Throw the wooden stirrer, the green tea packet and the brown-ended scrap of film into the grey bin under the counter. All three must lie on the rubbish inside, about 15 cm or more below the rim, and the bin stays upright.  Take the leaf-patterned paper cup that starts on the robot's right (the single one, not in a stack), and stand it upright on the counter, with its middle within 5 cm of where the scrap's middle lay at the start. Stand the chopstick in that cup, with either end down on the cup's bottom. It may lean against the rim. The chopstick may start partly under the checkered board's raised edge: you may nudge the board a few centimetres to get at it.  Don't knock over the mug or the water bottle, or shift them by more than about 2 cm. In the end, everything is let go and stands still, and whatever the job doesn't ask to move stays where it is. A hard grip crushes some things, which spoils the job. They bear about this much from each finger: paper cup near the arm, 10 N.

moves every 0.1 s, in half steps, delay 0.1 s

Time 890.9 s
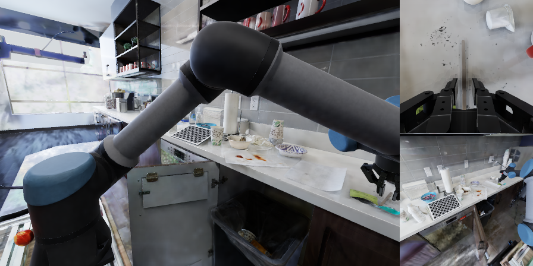C512 R648570364535591521552500414021

R502504502
R502504502
R504504503
R504502503
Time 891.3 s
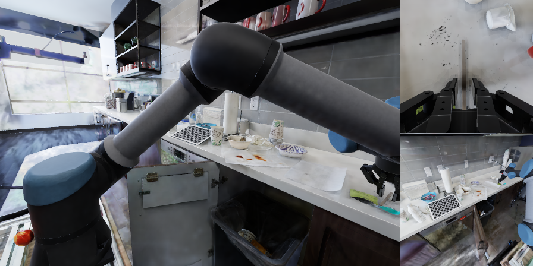C512 R649570365535591521552500414021

R504504503
R502504502
R502504502
R502504502
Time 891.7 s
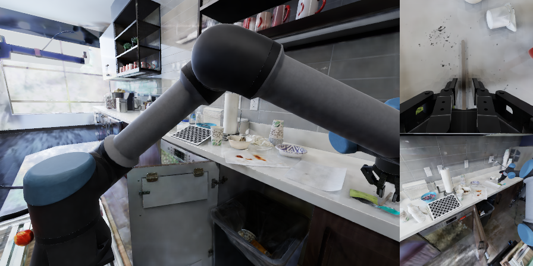C512 R649571365535591521552500414021

R502504502
R500500500
hold
R498498500
hold
R498500500
hold
R498500500500500500479
R498500500500500500479
R498500500500500500479
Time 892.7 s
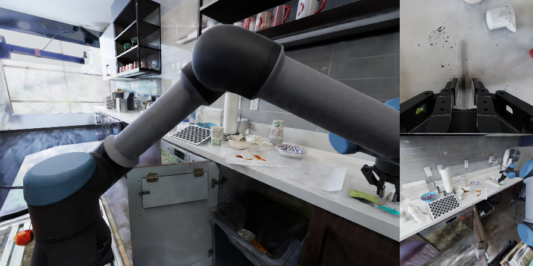C512 R649571365535591521552500414021

hold
R496498499500500500491
R496498499500500500495
R496498499500500500495
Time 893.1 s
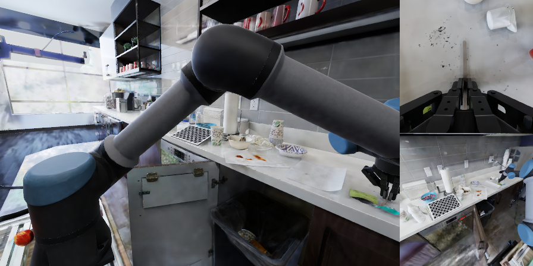C512 R649571365535591521552500414005

R496498499500500500495
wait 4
R494488497
R491480495
R485466492
R482452487
R482450487
R483452490
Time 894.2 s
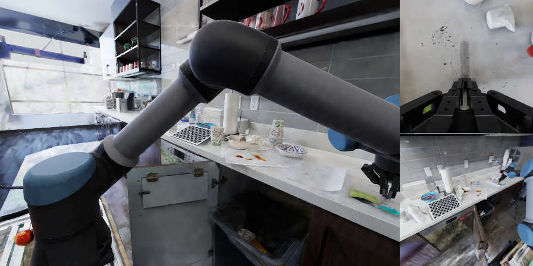C512 R647568364535591521552500414005

R489464492
R493474495
R495482495
R497488495
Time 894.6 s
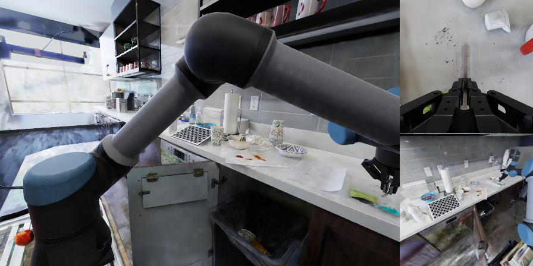C512 R646565364535591521552500414005

R499490496
R498492498
R498494498
hold
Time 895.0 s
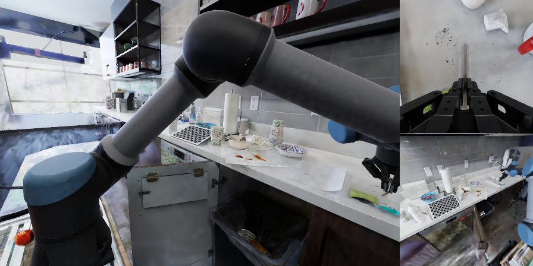C512 R646563363535591521552500414005

hold
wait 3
R484500500
R465498501
R423494499503500496495
